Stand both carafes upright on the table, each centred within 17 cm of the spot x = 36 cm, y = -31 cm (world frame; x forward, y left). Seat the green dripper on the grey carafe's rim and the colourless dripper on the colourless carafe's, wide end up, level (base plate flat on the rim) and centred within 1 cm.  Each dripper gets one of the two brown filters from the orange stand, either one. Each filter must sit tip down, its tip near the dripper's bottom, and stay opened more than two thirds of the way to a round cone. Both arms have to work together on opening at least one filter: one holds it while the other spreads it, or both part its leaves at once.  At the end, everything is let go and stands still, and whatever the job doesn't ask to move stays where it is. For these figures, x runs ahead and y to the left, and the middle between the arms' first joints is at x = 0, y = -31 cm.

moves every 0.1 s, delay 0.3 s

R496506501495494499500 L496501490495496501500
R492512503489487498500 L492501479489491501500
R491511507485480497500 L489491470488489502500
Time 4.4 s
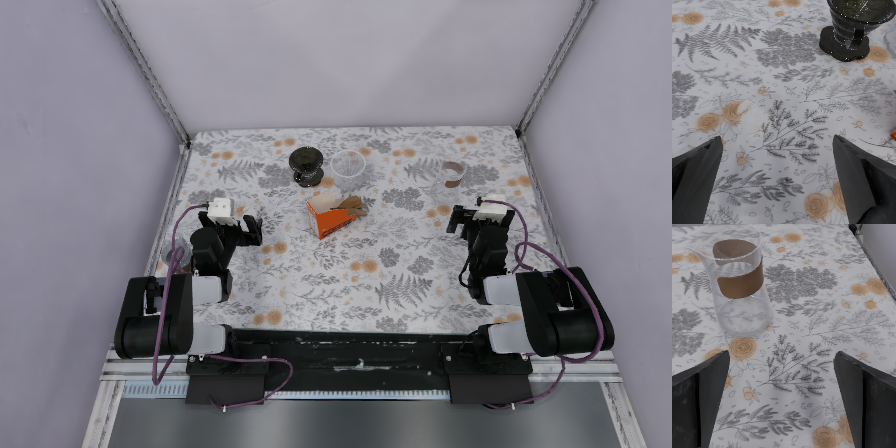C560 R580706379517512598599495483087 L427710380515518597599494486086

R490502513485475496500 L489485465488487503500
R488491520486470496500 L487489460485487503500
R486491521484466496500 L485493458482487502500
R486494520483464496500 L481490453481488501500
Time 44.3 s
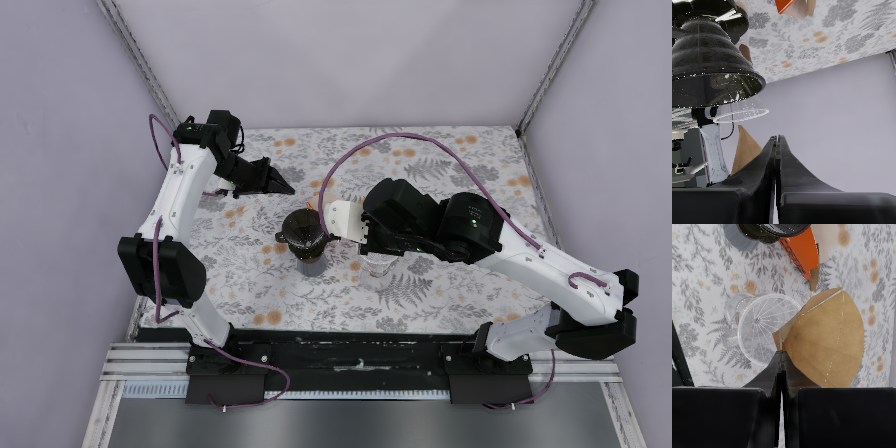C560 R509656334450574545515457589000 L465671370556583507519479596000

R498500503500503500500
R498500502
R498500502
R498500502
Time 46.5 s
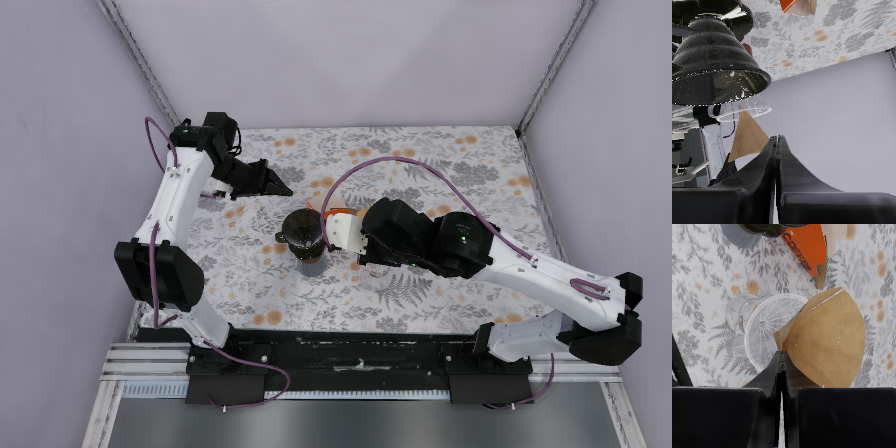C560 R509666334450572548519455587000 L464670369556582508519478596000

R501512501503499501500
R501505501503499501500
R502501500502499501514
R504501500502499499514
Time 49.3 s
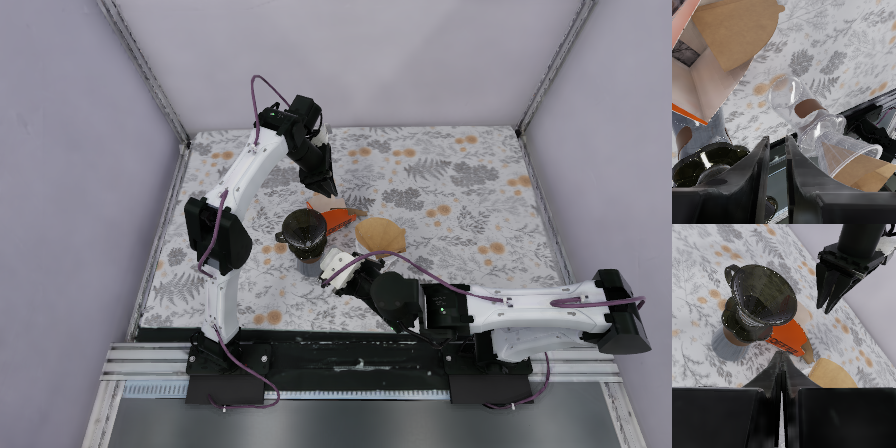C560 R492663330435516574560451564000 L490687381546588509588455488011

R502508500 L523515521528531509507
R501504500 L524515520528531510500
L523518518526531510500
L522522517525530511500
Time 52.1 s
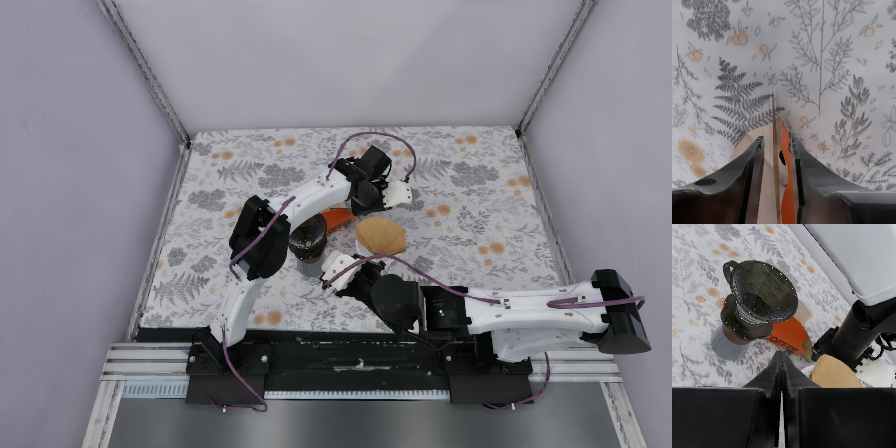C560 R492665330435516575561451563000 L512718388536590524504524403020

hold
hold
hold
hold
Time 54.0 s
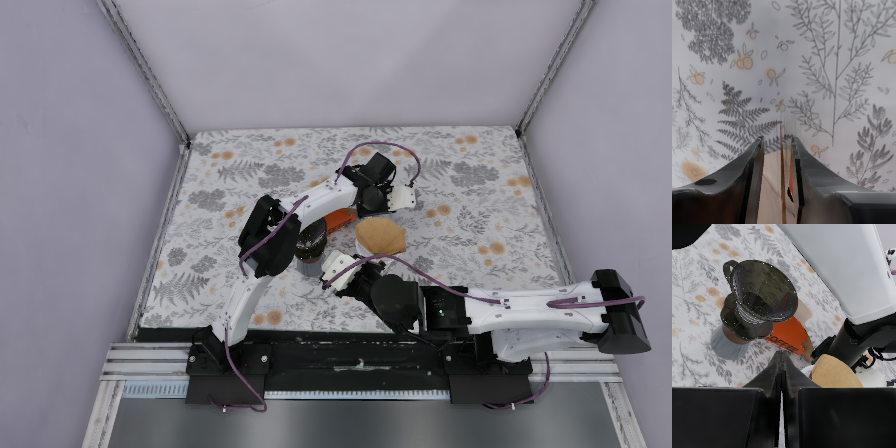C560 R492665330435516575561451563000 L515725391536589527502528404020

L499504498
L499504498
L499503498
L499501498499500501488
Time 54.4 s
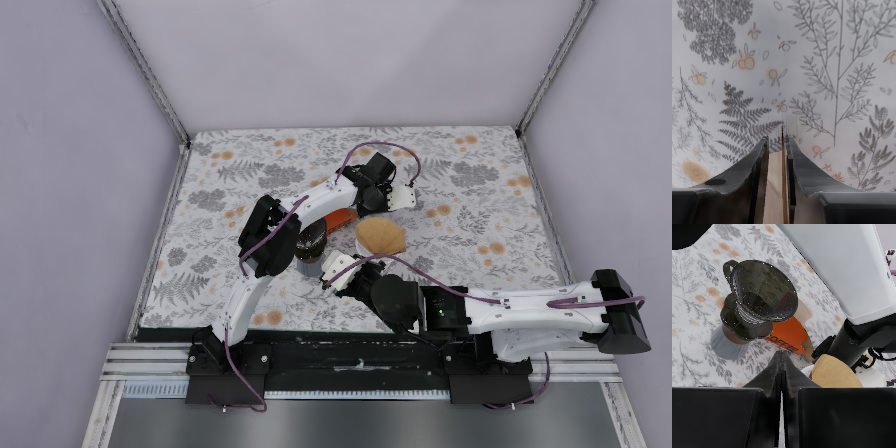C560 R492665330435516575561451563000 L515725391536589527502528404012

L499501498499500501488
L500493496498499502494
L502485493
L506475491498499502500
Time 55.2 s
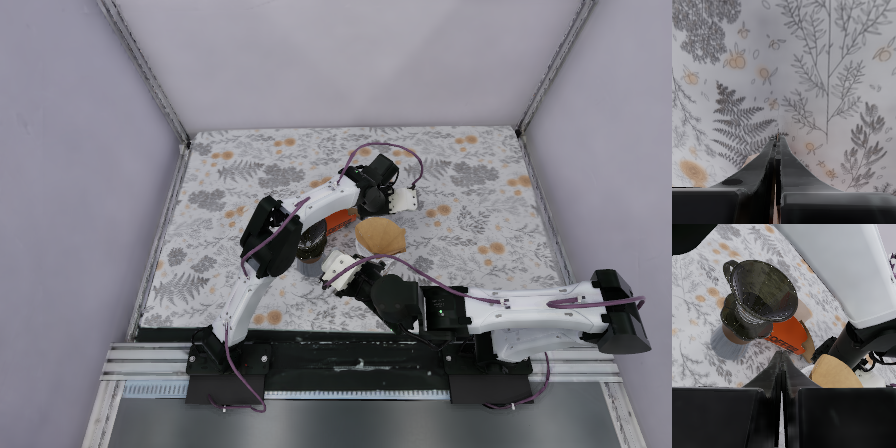C560 R492665330435516575560451563000 L516724389534590526500527404000

L508465491497497500500
L506472495496496496500
L504476501495494491500
L499476507494492487500
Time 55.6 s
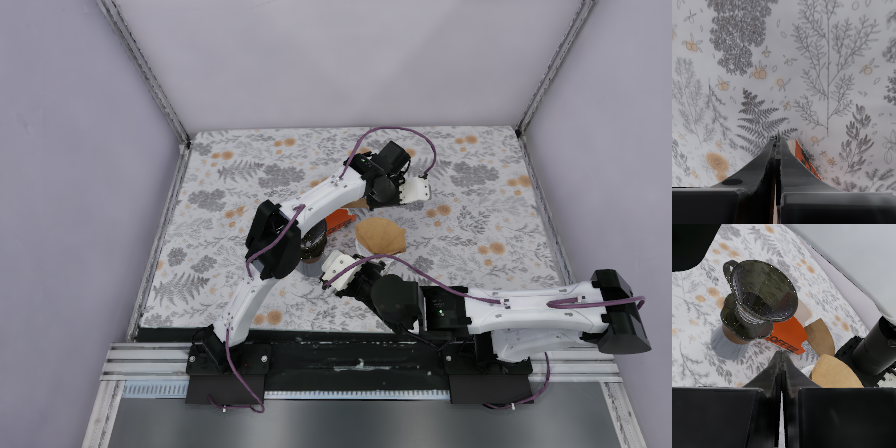C560 R492665330435516575560451563000 L522711389537589527500529404000

L497472512492491483500
L495460518492490478500
L493447524492489473500
L491436524492489470500
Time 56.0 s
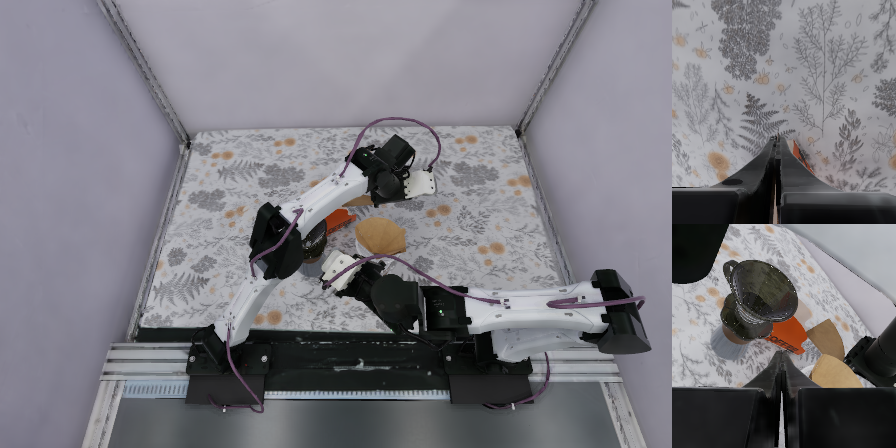C560 R492665330435516575560451563000 L524707388540588526504527404000

L491425521492489467500
R499498500 L488410517492489463500
R498497500500500502500 L485398514492489461500
R489490506501501506500 L479389509491489459500
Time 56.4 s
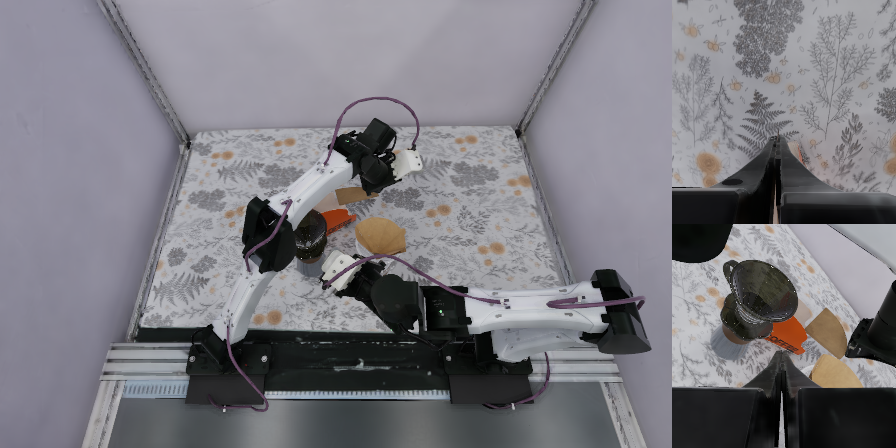C560 R492665330435516575560451563000 L520703395551583523519515403000

R480483512503502511500 L474387505490489459500
R466475522505504517500 L469391499488490460500
R455469530507506521500 L466395493486491461500
R446459538510508526500 L462404486483492463500
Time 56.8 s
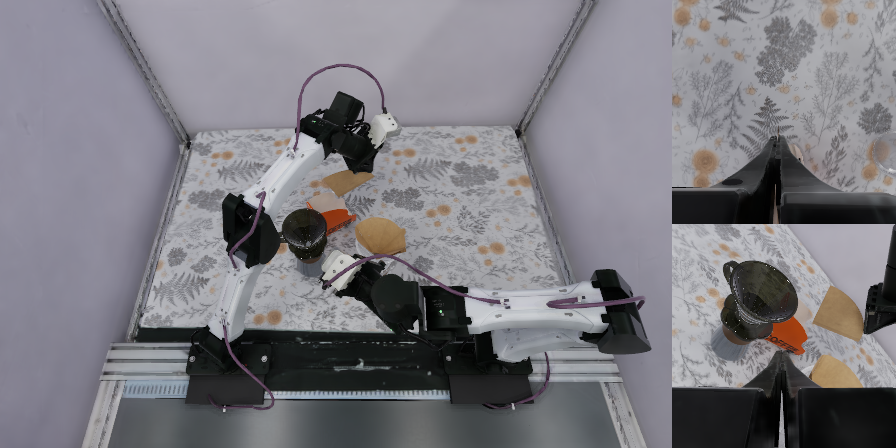C560 R492665330435515575561452563000 L514686402569568524535498406000

R441449541513509531500 L459410481481492464500
R443445541516510534500 L455416476480493466500
R448446539518510535500 L452417473480493467500
R458452534519510532500 L450421470480492470500
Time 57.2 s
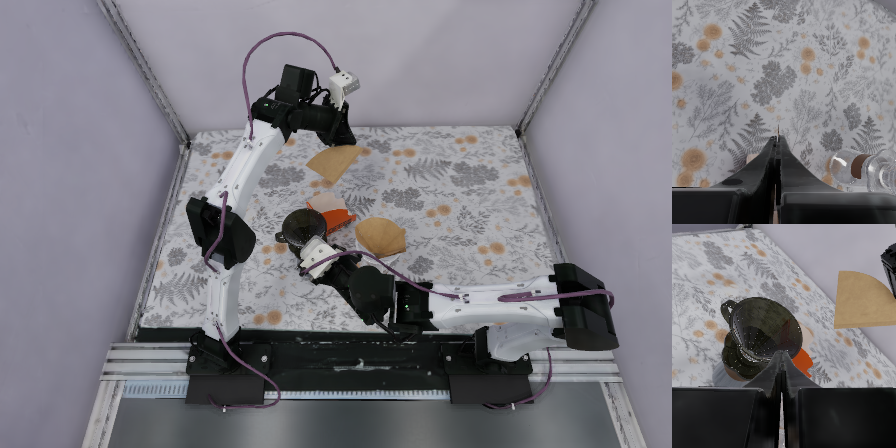C560 R482664337438507578568455558000 L504665405583549528543477413000

R467455530518509529500 L448426467479492472500
R478462524516508524500 L451437466480493476500
R484467521515507520500 L454446466481493479500
R489475516512505514500 L462457470484495483500
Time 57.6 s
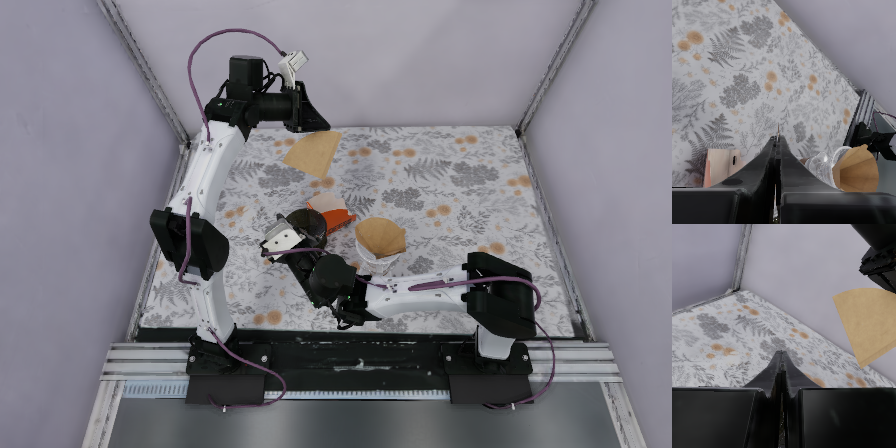C560 R460656349447479582583468545000 L486647401590530532544444430000

R489482514509504510500 L468464472486495486500
R493488509507502506500 L476469477491497489500
R495490506505501504500 L481473479494498492500
R497493505504500502500 L488476482498500494500
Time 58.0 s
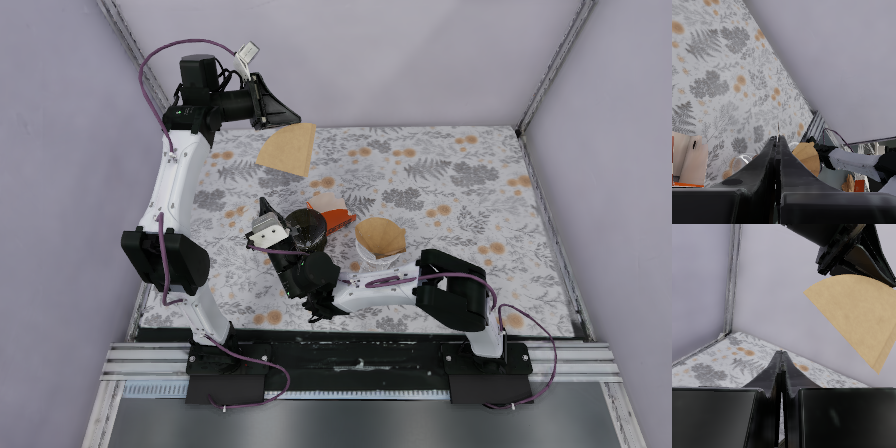C560 R454651354457462582590478537000 L472636396590521538540425447000

R497494504504500501500 L492479484500501496500
R496495504503500501500 L495482485501502497500
R496495504503499501500 L496483485502502497500
R496497504 L496483485502502497500
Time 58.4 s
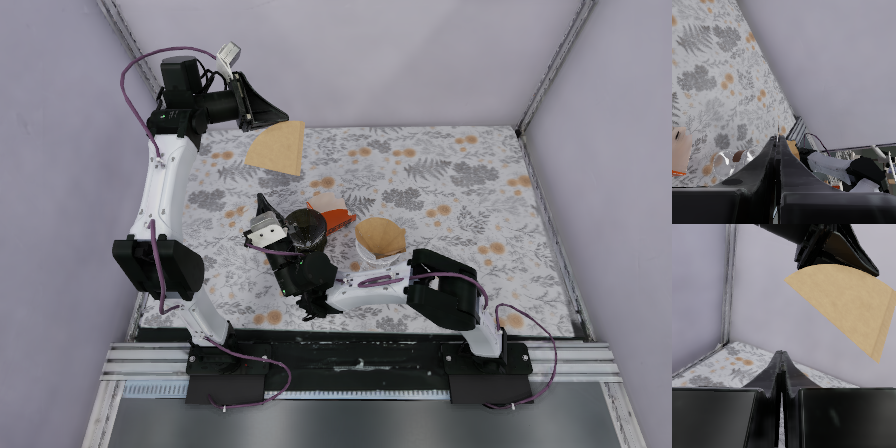C560 R453649355460458582592481535000 L467633394589519540537419455000

R497499503 L496483486502502497500
R498500501 L496483487503501498500
L498488491503501499500
L500494496
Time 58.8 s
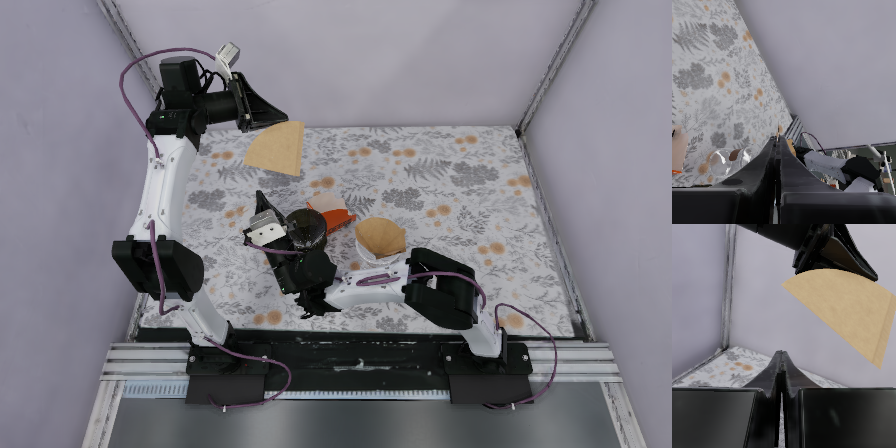C560 R453648356461456581592481535000 L467632393590518540536418456000

hold
L500503504
L500503504
L500503504
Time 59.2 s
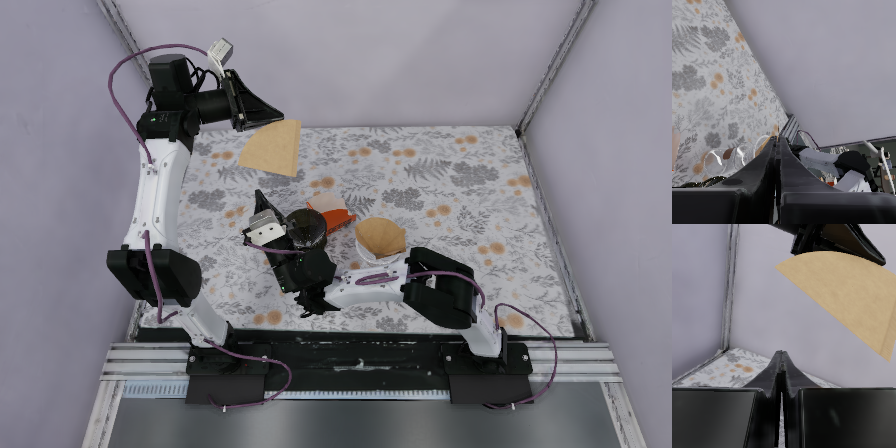C560 R452648356460455580592480535000 L466628389591515539534419453000

L500503504
L500503504
L500503504
L500502503
L500502503
L500502503
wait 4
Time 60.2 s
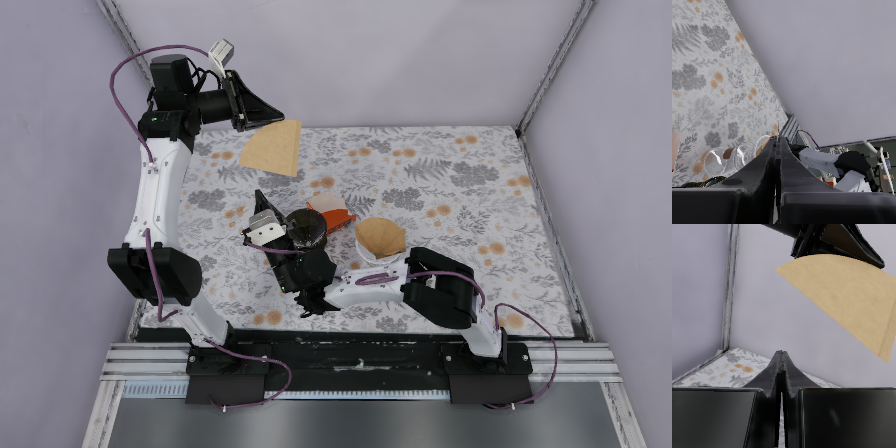C560 R452648356460455580592480535000 L466629390591516539534418454000

R496494509499500499500
R492488517499499497500
R490480524
R490478529
R493480523499499498500
R494481514
R498482500499498498500
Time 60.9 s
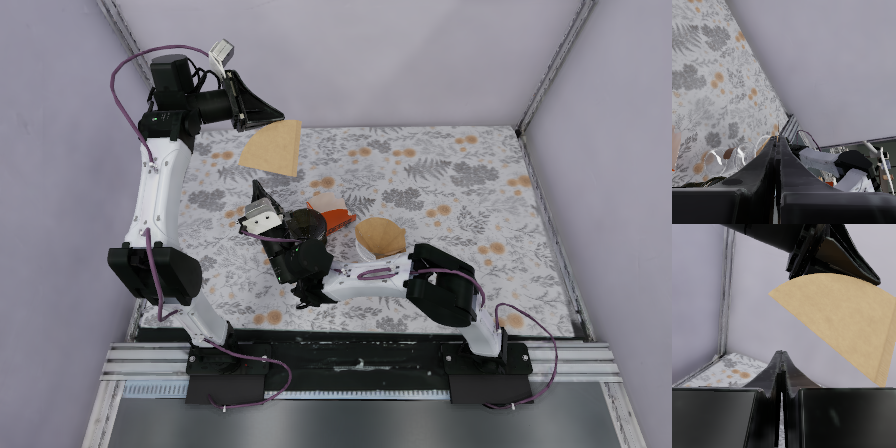C560 R451644359461455580592480534000 L466629390591516539534418454000

R502480490499498498500
R510474485
R518464484
R527456483501498503500
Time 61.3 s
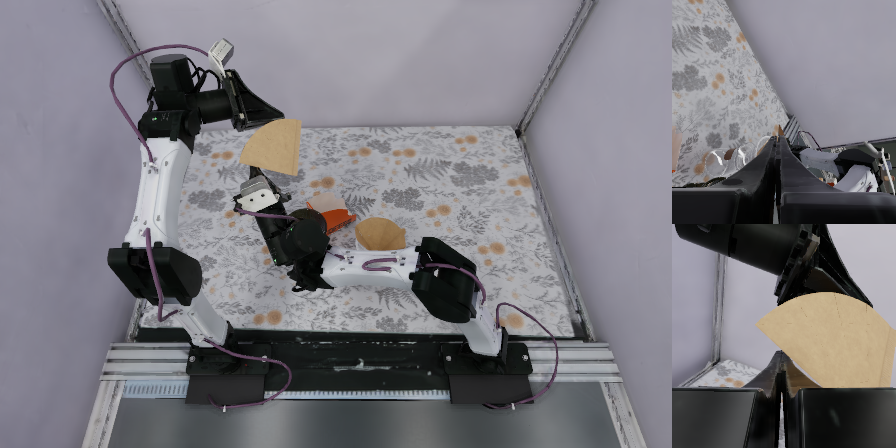C560 R451637366461456581592479533000 L466629390591516539535418454000

R534456486501498503500
R537466493
R535475498
R530484502
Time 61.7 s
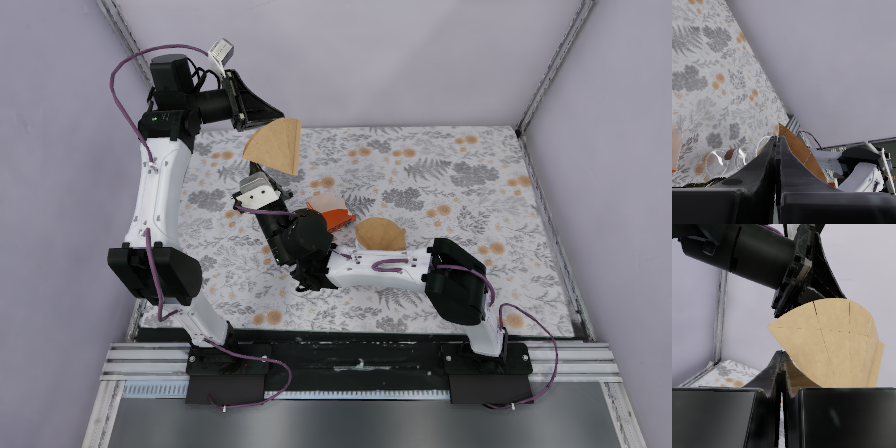C560 R454631363460456580592479534000 L466629390591516539535419453000

R527489505499499500500
R523496497
R520501487500499502500
R520508475
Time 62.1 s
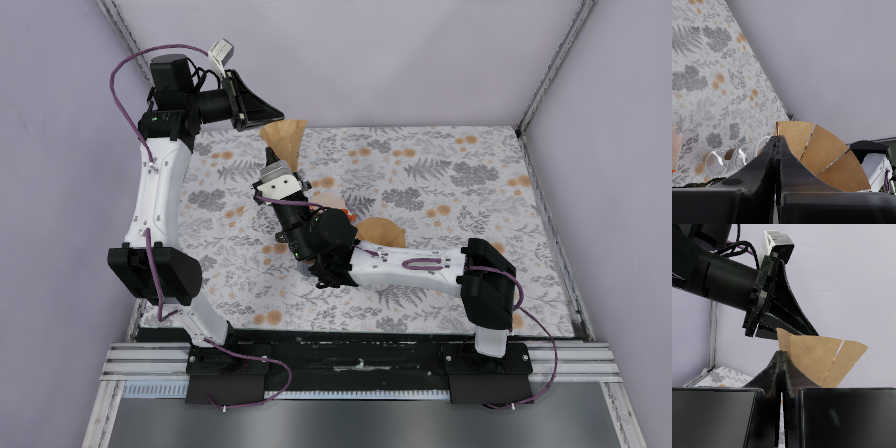C560 R463623362461455580592480533000 L466629390591516539535419453000

R523511468500500503500
R520505461 L500498500501500500500
R519496461500502503500 L500497501502500500500
R517488465500502503500 L500500498508500500500
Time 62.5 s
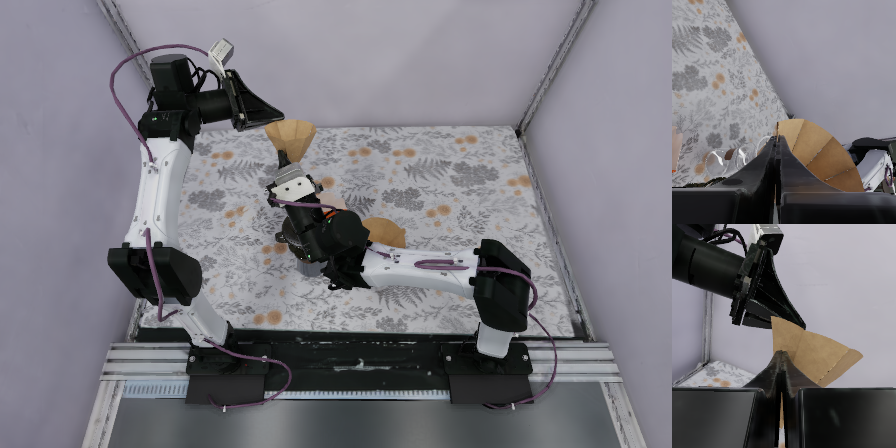C560 R468626360460456581592479534000 L466629390591516539535419453000

R516489468500503502500 L500504495514500500500
R514491475500502502500 L500515486518499500500
R512494480 L500519476522499500500
R511497488 L500520468527498500500
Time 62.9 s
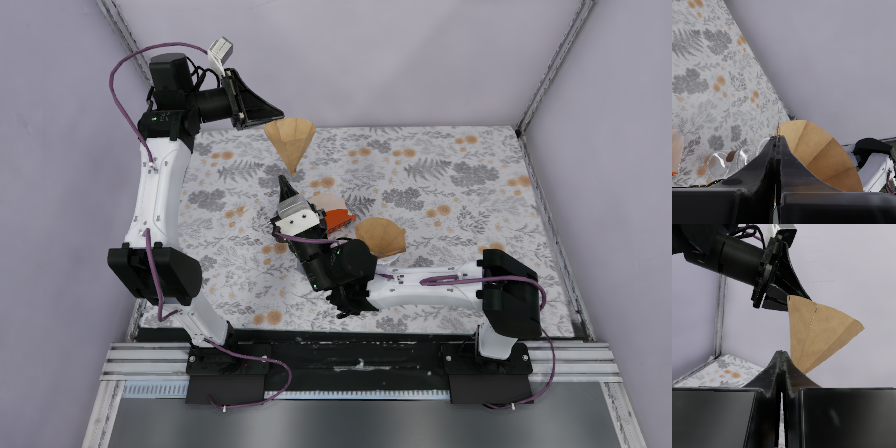C560 R468628348458456579591479536000 L466629391591515540535420451000

R512497494 L499519466530497500500
R511498497 L499522466529496499500
R510499498 L498524469527496499500
R509499498 L498523474521496498500
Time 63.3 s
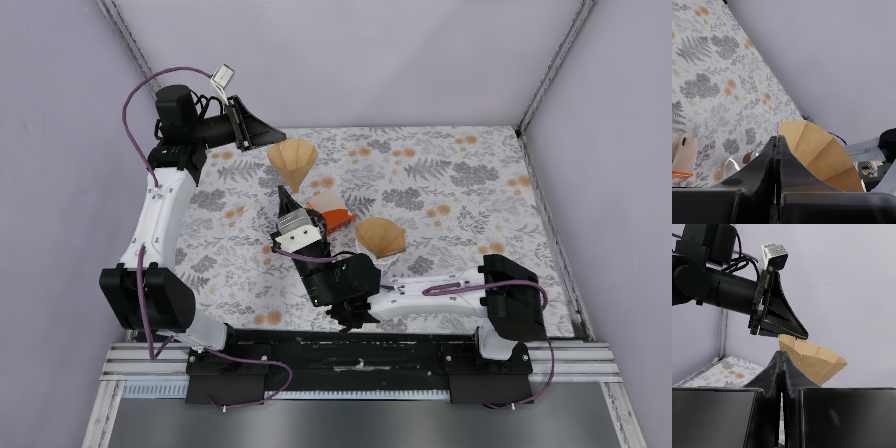C560 R469626342459454579591480536000 L466638383590509542535428441000

R509499498 L498521477516496498500
R508498498 L499518482510496498500
R506496498 L499517485506497498500
R503497499 L499511492502498498500
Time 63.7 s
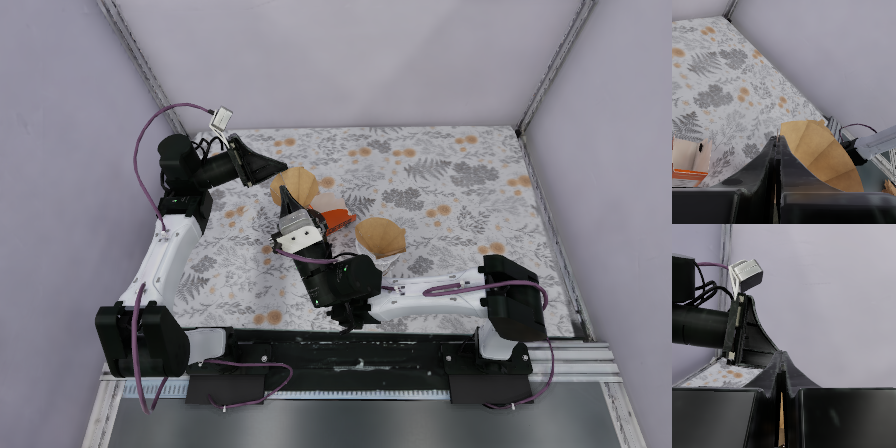C560 R470626342460455580592480535000 L466647373589499545536442427000

L499508496
R498503500 L499506499
R498503500 L500507499497498499500
R498503500 L500509498496498499500
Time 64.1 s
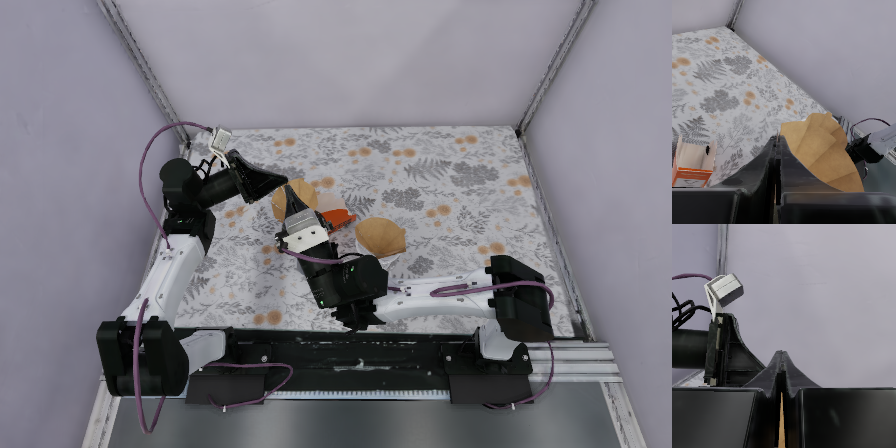C560 R472625342461455580592481534000 L466651368589494546537449422000

R498502500 L500509498496498499500
R498502500 L499508498496499499500
R498502500 L500504499497499499500
R498502500
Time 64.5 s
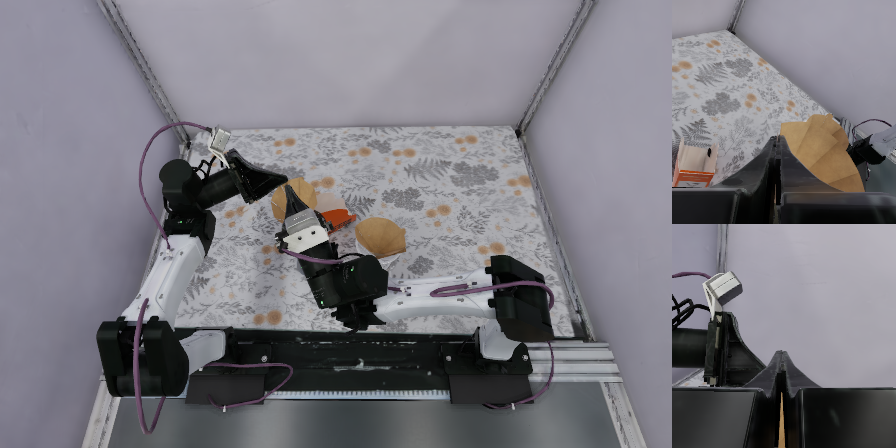C560 R472625342461455580592481534000 L465651368588494547537450422000

R498502500
R498502500
R498502500
R498502500
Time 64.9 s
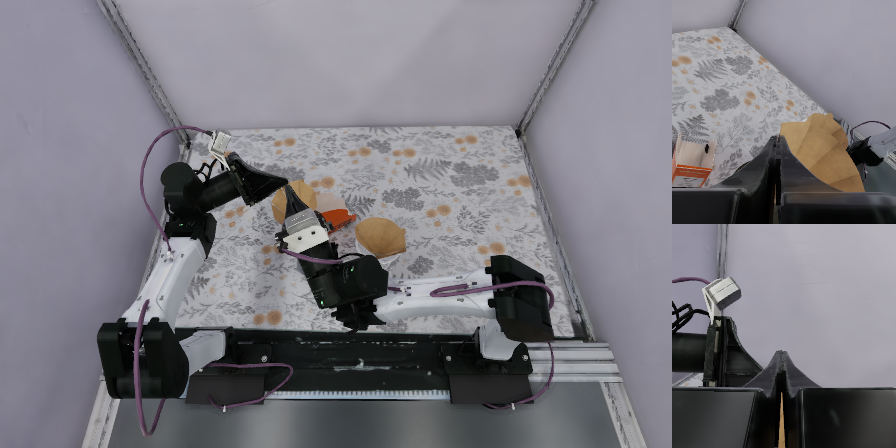C560 R472625342461455580592481534000 L465652368588494548538447424000

R498502500
R498502500
R498502500
R498501500
R498502500
R499501500
R499501500
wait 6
R510501501500498499500 L502507501502500500500
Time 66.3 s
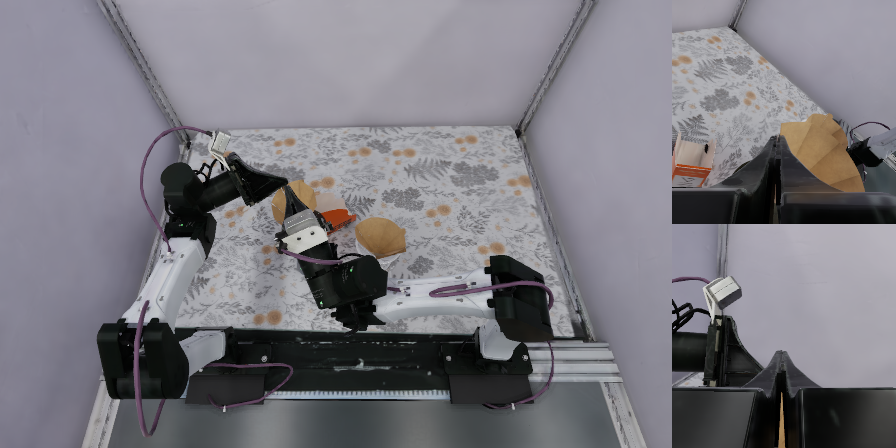C560 R472625341461455580592481534000 L465652368588494548538447424000

R521502502501497499500 L503514502504499500500
R541504504502496499514 L505525502504499500500
R560494505503495502512 L505529503505499500500
R578487508503494505538 L504530504505499500500
R583487509502493505527 L501530506505499500500
R581495508501492504540 L500524506504499500500
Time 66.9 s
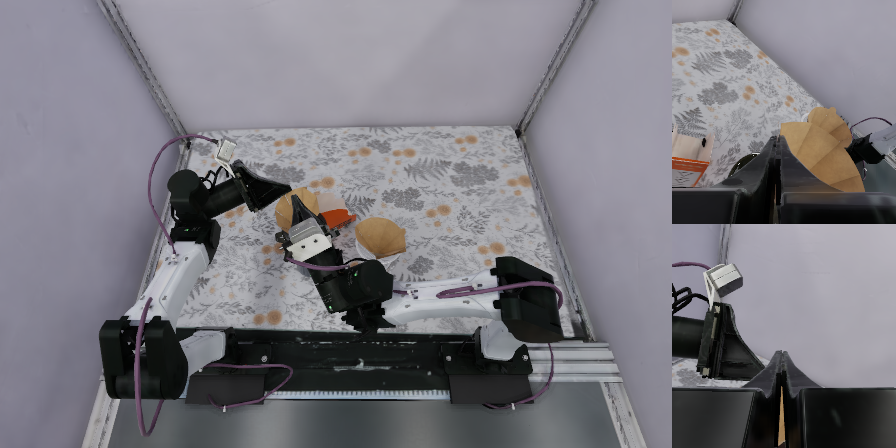C560 R476633342456459580590473535006 L467659367588495548537445425000

R576504507500491501529 L499518505504499500500
R570511505498491499540 L499508505504499500500
R567515504497491498527 L499502504505499500500
R560515502496492500517 L499499504503499500514
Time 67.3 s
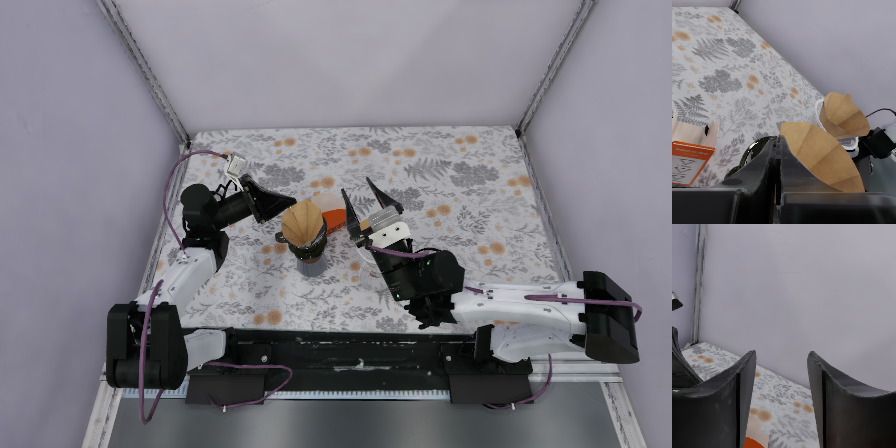C560 R505629345457455578590475535051 L468670367588496547537444426000

R553517500494493500500 L499500504502499500514
R540517500493493500500 L497493506501500500513
R533516500493494500500 L496486507500501500500
R524513500494495501500 L487476507500501500505
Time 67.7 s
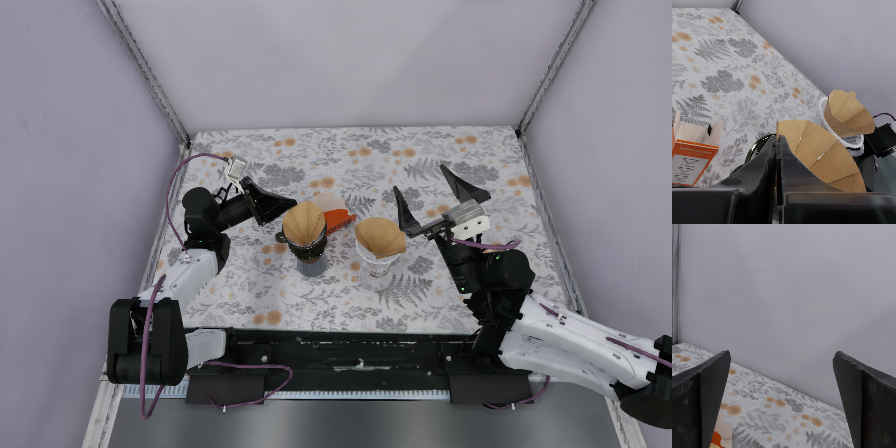C560 R532629348460452578592478533086 L468671367588495548537445425007

R518512501494497501500 L480466505501502500505
R507508499495495502500 L473465503501501500540
R500505498497495502500 L472468498501502500540
R497503497498495502500 L477472495501502500540
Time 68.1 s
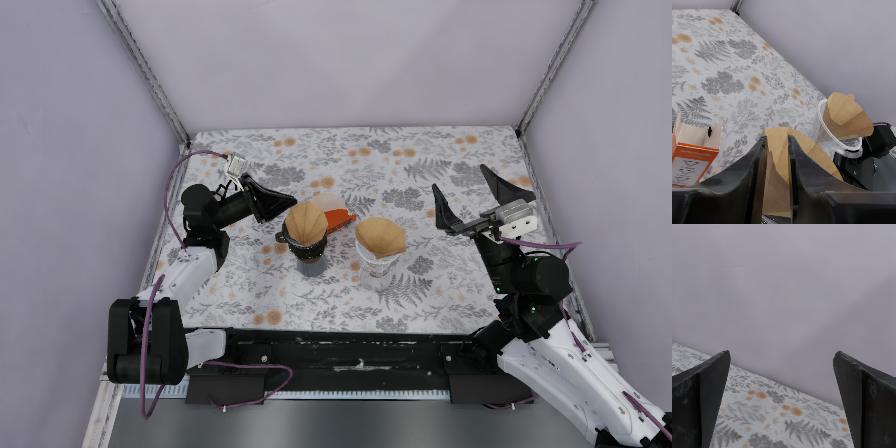C560 R547630348464452580593479530086 L467668368588495548538445425016

R498500496499497502500 L481475495502502500533
R500499497499498503500 L489481495501502500526
R501499497500499503500 L494485496501502500514
R502498498 L497487496
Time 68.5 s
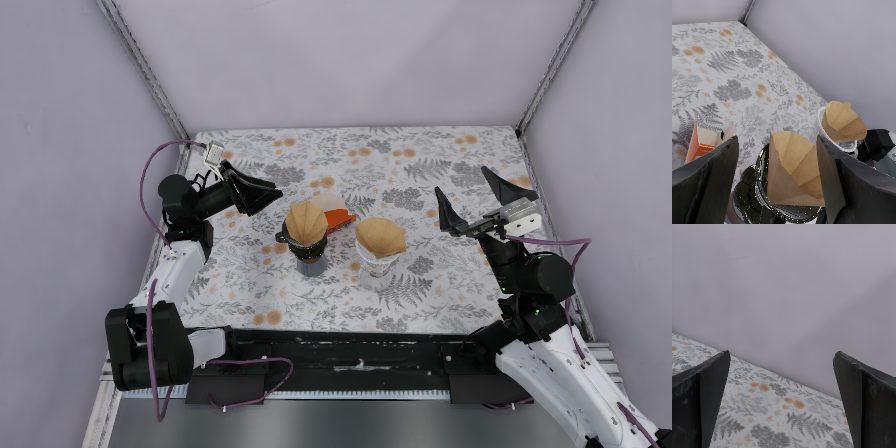C560 R548632349461455580592479533086 L459662370587495550539446426060

R501498498 L498488497
R501498499 L497487498
L497487498
L497489498
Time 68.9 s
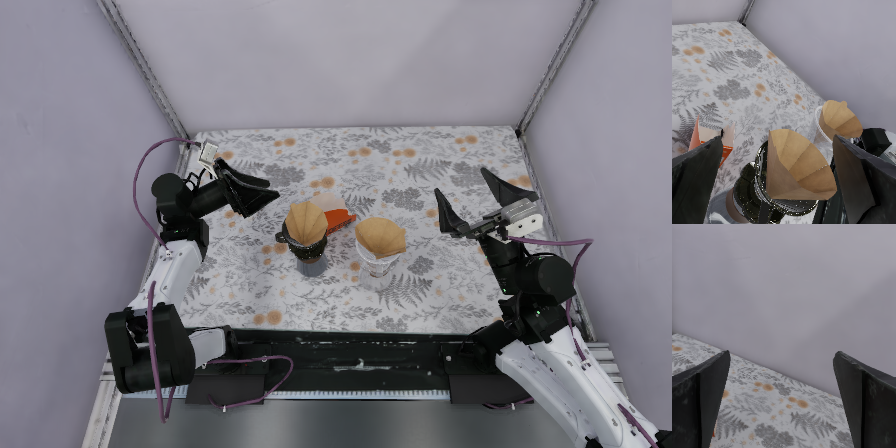C560 R548632348460455580592481535086 L457660369587495549539445426086

L498494499
L500499499
hold
hold
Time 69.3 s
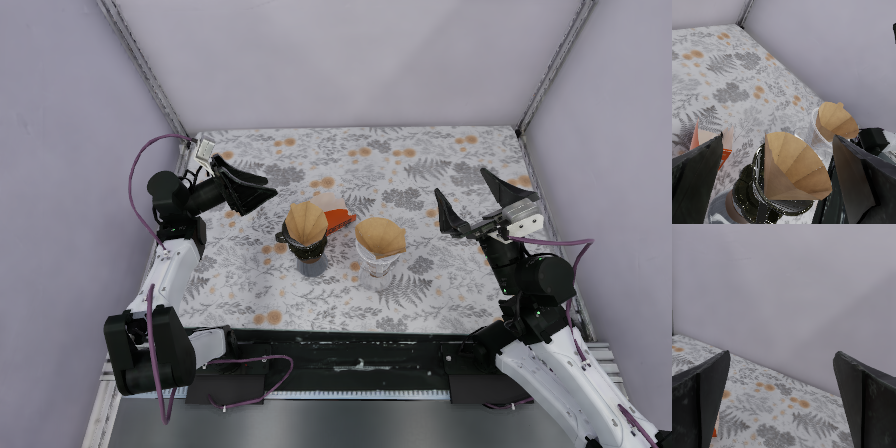C560 R548632348460455580592482535086 L456657369587494549538447424086

hold
hold
hold
hold
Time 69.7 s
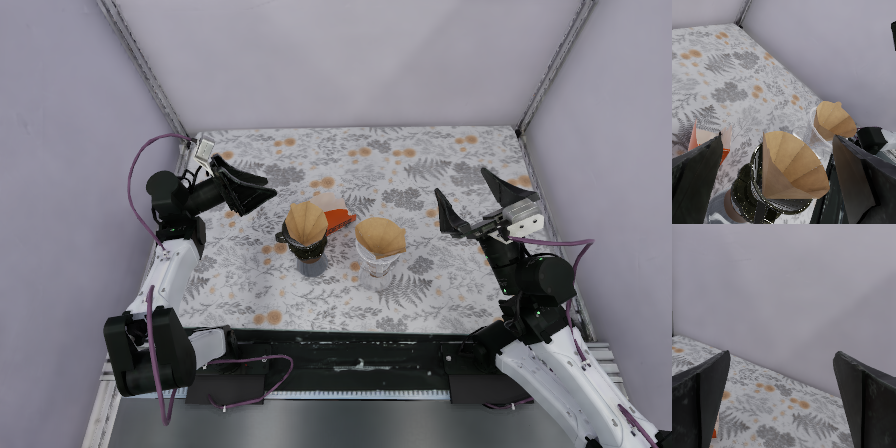C560 R548632348461454580592482535086 L456657369587494548538447424086

hold
hold
hold
hold
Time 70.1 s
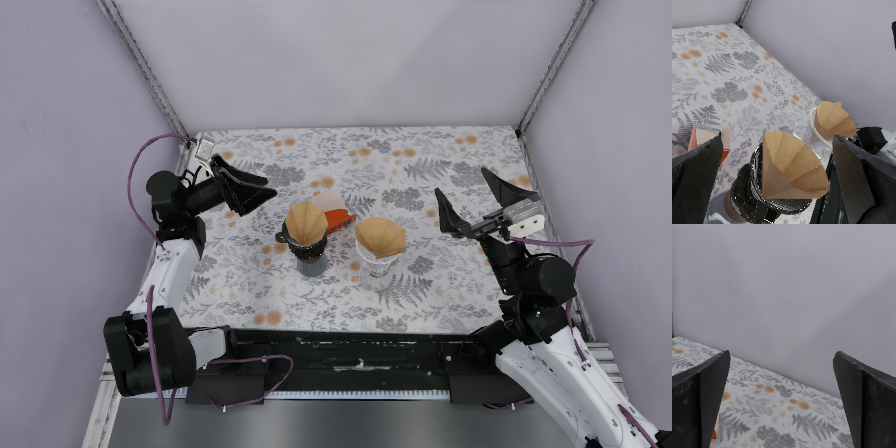C560 R548631348461454580592482535086 L456657369587494548538447424086

hold
hold
hold
hold
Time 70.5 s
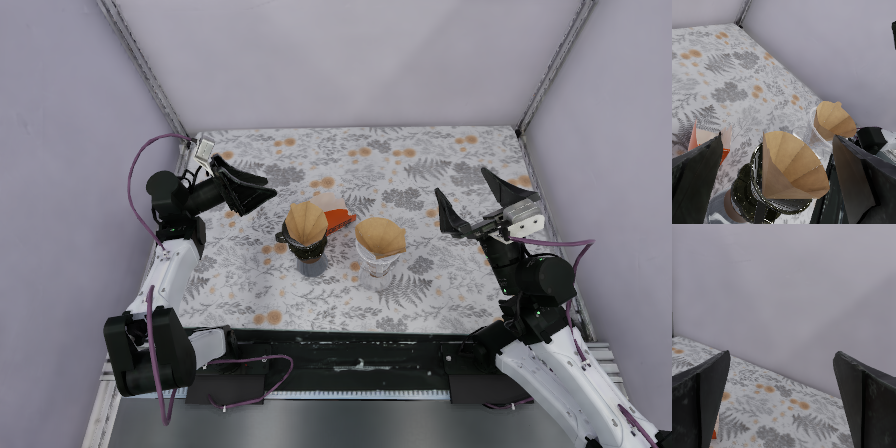C560 R548632348461454580592482535086 L456657369587494548538447424086

hold
hold
hold
hold
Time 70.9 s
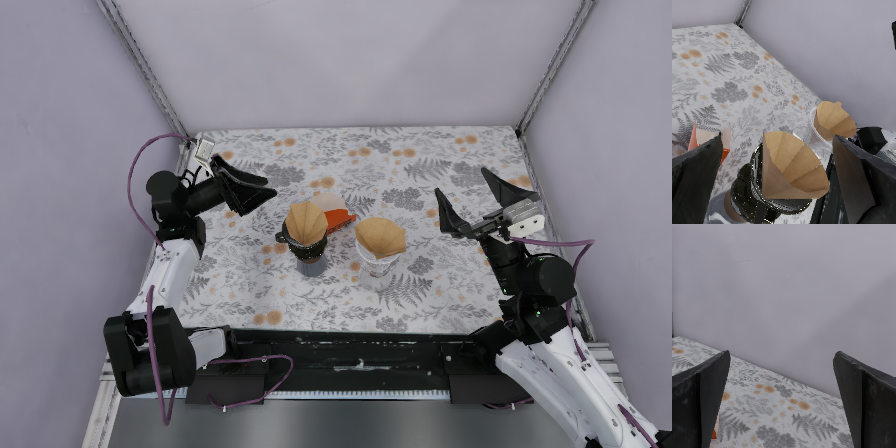C560 R548632348461454580592482535086 L456657369587494548538447424086

done
